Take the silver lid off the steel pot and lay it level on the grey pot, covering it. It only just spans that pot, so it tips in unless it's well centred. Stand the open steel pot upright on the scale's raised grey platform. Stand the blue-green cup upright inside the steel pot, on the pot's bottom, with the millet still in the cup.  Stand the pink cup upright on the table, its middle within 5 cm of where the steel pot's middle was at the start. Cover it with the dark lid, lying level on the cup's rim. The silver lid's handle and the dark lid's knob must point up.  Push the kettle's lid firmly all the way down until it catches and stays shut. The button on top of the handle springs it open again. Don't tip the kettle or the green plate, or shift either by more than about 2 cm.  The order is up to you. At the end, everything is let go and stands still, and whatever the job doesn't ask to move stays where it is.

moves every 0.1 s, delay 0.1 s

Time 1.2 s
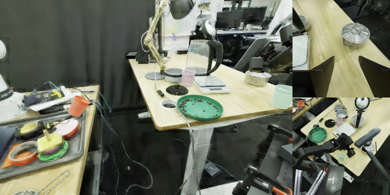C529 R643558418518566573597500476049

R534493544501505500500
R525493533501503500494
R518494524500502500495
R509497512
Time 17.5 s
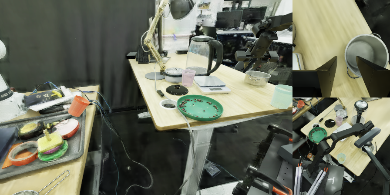C529 R646563448511591540597500475039

hold
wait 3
R500510504500501500490
R501520507500502500490
R502525509500502500493
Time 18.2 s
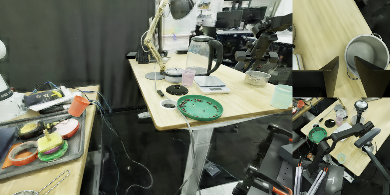C529 R646565449511591540597500474029

R501526508500502500500
R501520506
R501517504
R501509502500500500475
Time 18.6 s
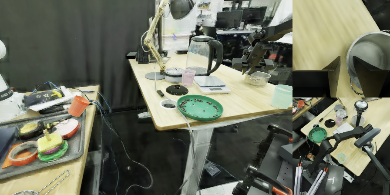C529 R646574451511591540596500472024

R501502501500500500476
R500500501500500500491
hold
hold
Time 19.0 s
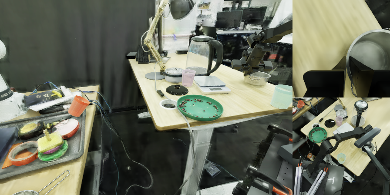C529 R646576452511591540596500472003

hold
R501488500499500498497
R500478499499500496497
R501471499499501494497
R501470499499500494497
R500481499499500497497
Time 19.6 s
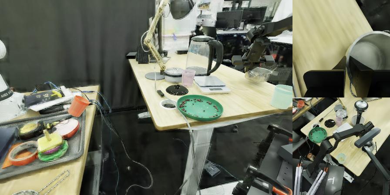C529 R647567452516591538596495472003

R500494500
hold
hold
hold
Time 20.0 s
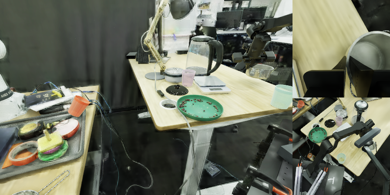C529 R647565452518591537596493472003

hold
R488500493501497500497
R476500487500494500497
R462501479500490499497
R455500475500488499497
R452500472500487500497
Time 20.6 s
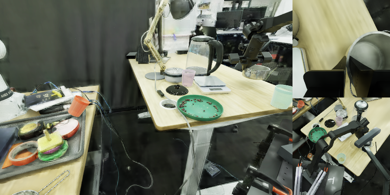C529 R636564446514591539598493481003

R453499472500487500497
R453499471501487500497
R453499470501486500497
R452500470500486500497
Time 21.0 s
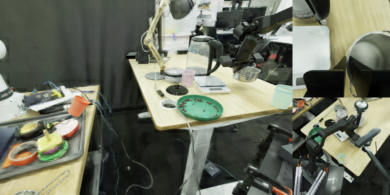C529 R616564434507591541600493500003

R453499470500486500497
R452499470500485499497
R452498472500484499497
R451497487501481500497
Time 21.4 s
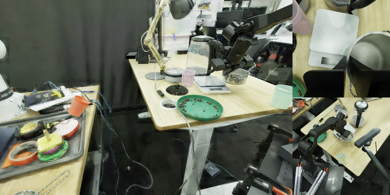C529 R596563423498591542598492521003

R451496501501479500497
R465495526501481499497
R480495545501485499497
R492505540501491499497
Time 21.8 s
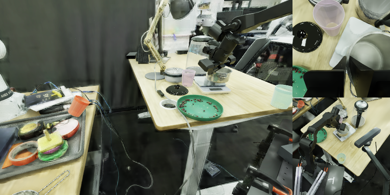C529 R580562427487590541589492546003

R495515525500494500497
R497518510
R499514504
R501508501500500500521
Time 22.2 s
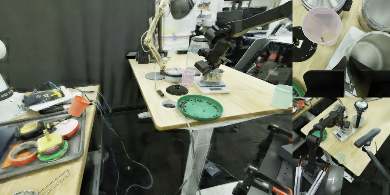C529 R578567436484591539585492552003

R500502501501500500521
R500500500500500500517
hold
hold
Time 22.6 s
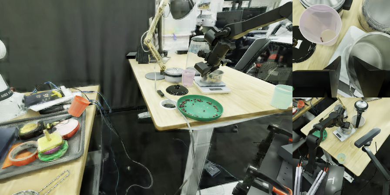C529 R578568436484590540585492552023

hold
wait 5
R500488500
R501475499
R493468500502506502513
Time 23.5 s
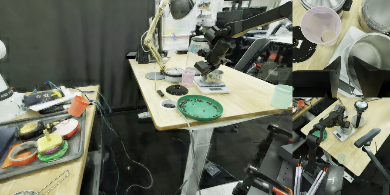C529 R578566436484591539585492552023

R485467501503512503513
R474478503505519506527
R469488504506524508521
R469496504506525508529
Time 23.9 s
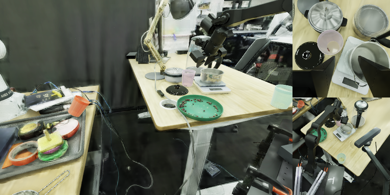C529 R571555437488587547594494535055

R471495505506523507516
R479494504504517505517
R485497502503512504507
R494499501501506502500
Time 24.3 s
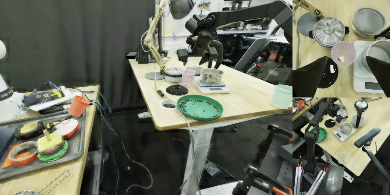C529 R560554439497583556600500507084

R497499501
hold
hold
hold
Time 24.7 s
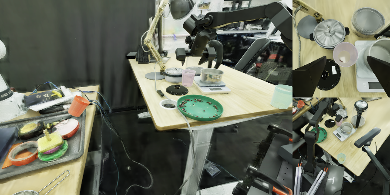C529 R559554439498583556600500503086

hold
R500512504500502500500
R500522508500504500500
R499530510500504499500
R500530510500504499500
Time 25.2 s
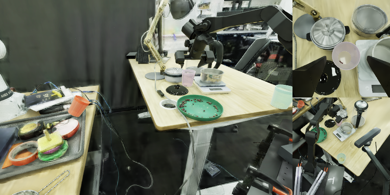C529 R559559441500583556600500500086

R500522509
R500518507
R501510504500500500472
R500503501500500500472
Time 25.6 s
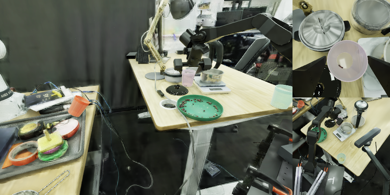C529 R559568444502582557600500497079

R500501500500500500487
R500500500500500500490
R500501499500500500490
R500501500500500500490
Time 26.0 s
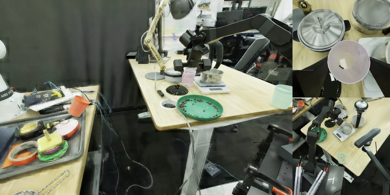C529 R559568444502582557600500497069

R500487499
R501472499
R500465499
R501465499
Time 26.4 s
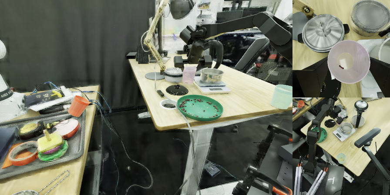C529 R559562444502583556600500497069

R501479500
R500494499
hold
hold
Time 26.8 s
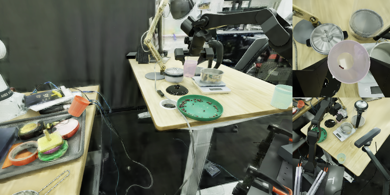C529 R560555444502582557600500497069

hold
hold
R506488495
R513478489500502500490
R523467483500505500490
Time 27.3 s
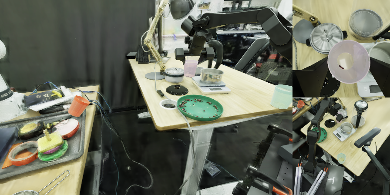C529 R561552443502583556600500497069

R531462480500506500490
R542466484499508500490
R548472489499510500490
R553486497500511500490
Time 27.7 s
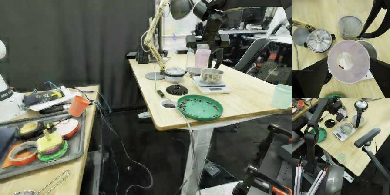C529 R574538437507583556599500488069

R556497504500511500490
R556508509500511500490
R556512511500510500490
R554516512500508500490
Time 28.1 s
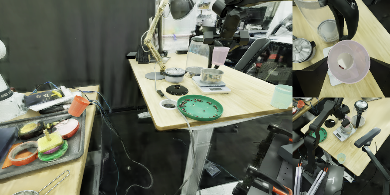C529 R597537438516583554596500472069

R554517512500507499490
R554518512500507499490
R553518511500507500490
R551520511500505500490
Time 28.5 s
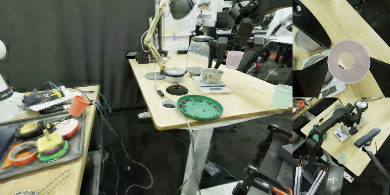C529 R619544442522583552593499462069

R552520511500504500490
R552522511500504500490
R551522511500504500490
R551523510500504499490
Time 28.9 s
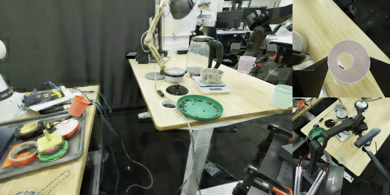C529 R640552446525583551590500456069

R551523510500504499490
R535526507500503500490
R518527505
R505523503
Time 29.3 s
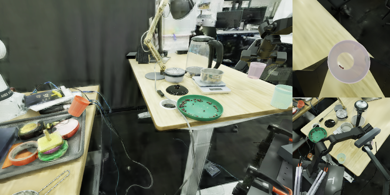C529 R657562449528582550588500452069

R501518501
R499509500500500500518
R499503500500500500518
R500500500500500500513
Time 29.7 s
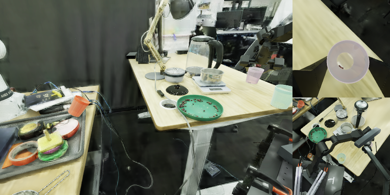C529 R657568449527583550588500452081

hold
hold
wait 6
R500485499
R500471498
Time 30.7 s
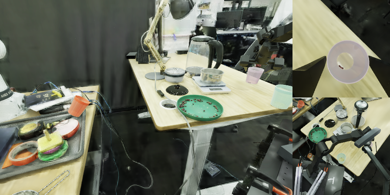C529 R657568449527583550588500452086

R491472480500499500500
R483483462499498500500
R475500446499496500500
R473510437499495500500
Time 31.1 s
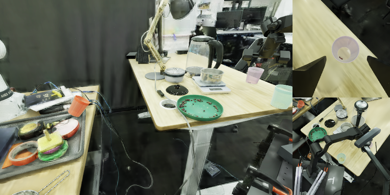C529 R653558440526583550589500454086

R479509431499494500500
R485503429500494500500
R494496427500494499500
R498492427499493499500
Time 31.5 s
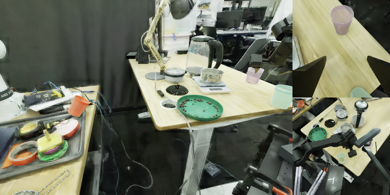C529 R645559412522582552592500461086

R499490431499492500500
R498492434499491500500
R497496449499492500500
R497498463499494499500
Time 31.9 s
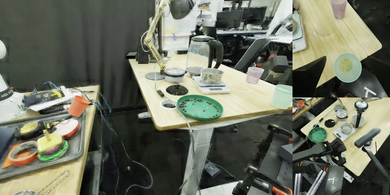C529 R644554386517583554596500471086

R497499482500497500500
R499500494
hold
hold
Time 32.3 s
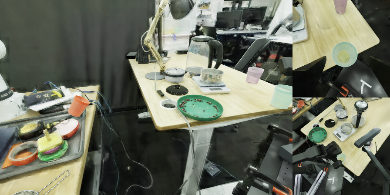C529 R643553379515583555597499475086

hold
R500512504
R501524508
R502529510
R502528511
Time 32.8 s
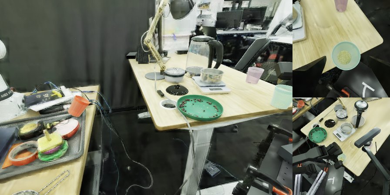C529 R643559381514583555597500475086

R502523509
R502518507
R501510503500500500472
R500504500500499500472
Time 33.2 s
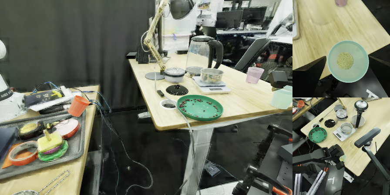C529 R644568384514583555597500475079

R500500500500500500486
R501500500500500500489
R500500500499500500490
R500500500499500500490
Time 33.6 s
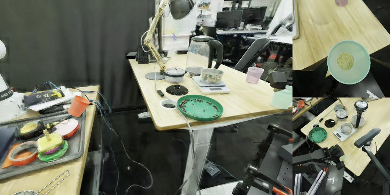C529 R644568384514583555597500476069

hold
hold
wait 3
R499487500
R498472500
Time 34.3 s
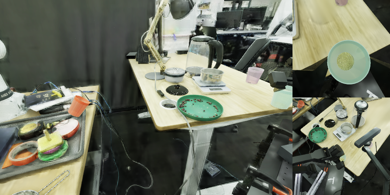C529 R644567384514583554597500476069

R486466510501495500490
R475467519501492500490
R463473529501488500490
R457479534500487500490
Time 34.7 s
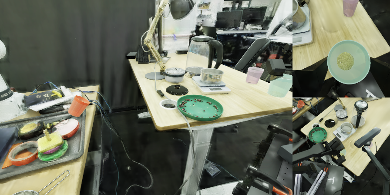C529 R637555389510583556599500484069

R455481536500486500490
R456479535500486500490
R456479535501486500490
R455481535501485500490
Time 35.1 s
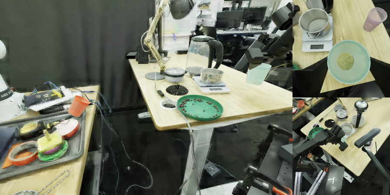C529 R620547404499583556600500503069

R455485536500485500490
R455489535500485500490
R464494528500488500490
R473497521500491500490
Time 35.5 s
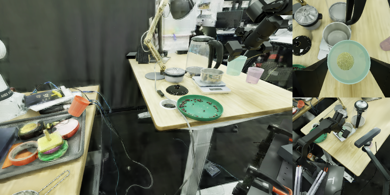C529 R602543419488583555597500523069

R487498511500496500490
R495499503
hold
hold
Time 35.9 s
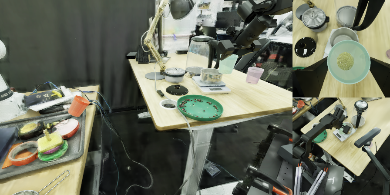C529 R597543423484583554596500528069

hold
R496498513
R492496526
R488498534
R487499536
R489508532
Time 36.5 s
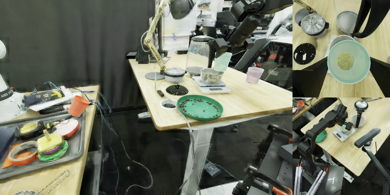C529 R594542433484583554596500528069

R491517527
R494524516
R497526508
R499528503
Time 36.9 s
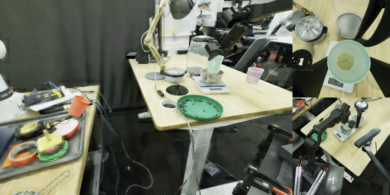C529 R591549442484583554596500529069

R500529502
R500524501
R499519500
R499509500501500500518
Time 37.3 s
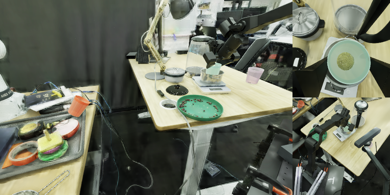C529 R591559442484583554596500529069

R500503500501500500518
R500500500500500500513
hold
hold
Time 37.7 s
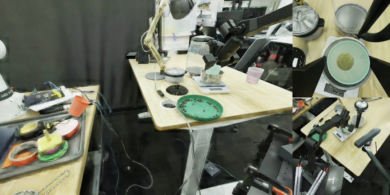C529 R591560442484582554596500529086

hold
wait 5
R500488499
R500475499
R497460497501497501500
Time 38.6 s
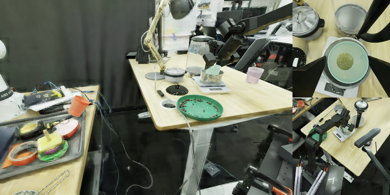C529 R591558442484583554596499529086

R494450495502493501500
R473471487503488501486
R454496480503484501486
R444520477502485501493
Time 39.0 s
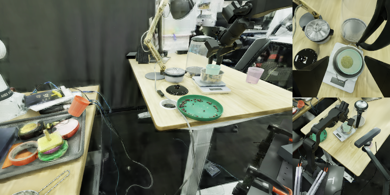C529 R584544440477581555592499539071

R446528477502488502500
R448530477502490502493
R447529476502490501500
R451526477502491501495
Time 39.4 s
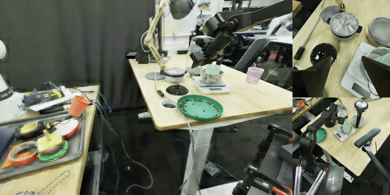C529 R562555430466579551584500555061

R455526478502492501500
R466519483501495501500
R476513488501497500500
R489506495
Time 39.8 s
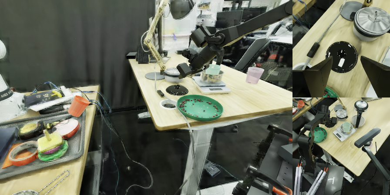C529 R546564422460577550578500563058

R496502498
hold
hold
hold
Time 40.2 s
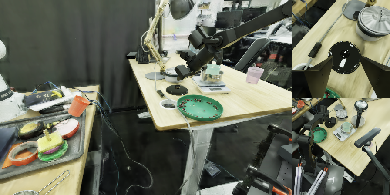C529 R544565421461577550578499563057

hold
R497511504500500500492
R493522508499499500492
R491528510
R491526510
R491521508
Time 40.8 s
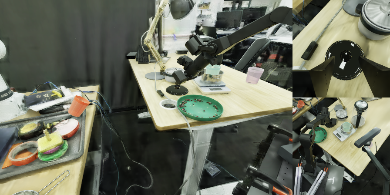C529 R542574424461578549578500563049

R494517507
R496509503501500500464
R498502501501500501464
R500500500500500501478
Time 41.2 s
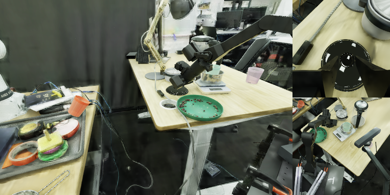C529 R540579426460577549578500563030

R500500500500500500488
R500500500500500500488
R500500500500500500488
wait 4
R501487499
R502474499
R510463499500503500490
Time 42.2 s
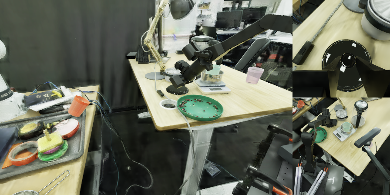C529 R540577426460578549578500563025

R518458499500506500490
R531460499499510500490
R540461500500513500490
R544464500500514500490
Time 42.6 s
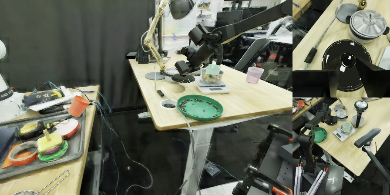C529 R549560426465578553583500555025

R544465499500514500490
R547470500499515500490
R550472502500517501490
R554481504500519501490
